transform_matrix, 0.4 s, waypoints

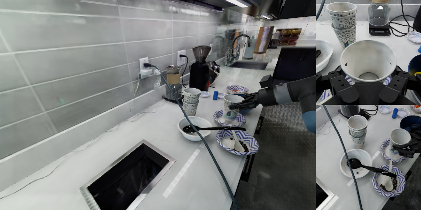R 646 95 116, 57 64 -52, 75 -67 0, 78. Camera 94 433 426, 88 5 -48, 2 -100 -6
matrix: 0.343 0.746 0.571 0.646 0.386 -0.666 0.638 0.095 0.856 0.002 -0.517 0.116; gripper: 0.078

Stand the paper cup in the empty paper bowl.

matrix: 0.349 0.744 0.569 0.646 0.384 -0.668 0.638 0.095 0.855 -0.004 -0.519 0.088
